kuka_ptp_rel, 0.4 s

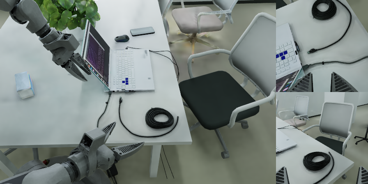R joints -129 4 8 -162 4 -17 5, 329 -267 199, 92 -2 -40, -2 -100 1, 119. L joints -12 63 55 -137 -74 78 -7, 445 66 204, 27 -39 -88, -93 -34 -14, 32. Camera 23 -557 869, 53 42 -73, 62 -79 0

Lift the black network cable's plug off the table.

L: PTP_REL {A1 -18.29, A2 -12.02, A3 25.65, A4 12.92, A5 25.18, A6 -10.40, A7 -27.11}
L: GRIP(31.8)
